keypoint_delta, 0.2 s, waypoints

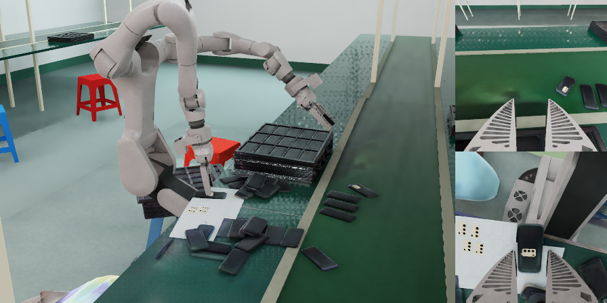R -67 765 1710, 17 99 -1, 7 0 100, 62. L 417 605 1983, 65 70 -28, -39 0 -92, 60. Camera 799, 0 34 94, 100 0 0

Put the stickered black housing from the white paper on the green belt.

R497497500501500495502500504 L500500500498500496502500504
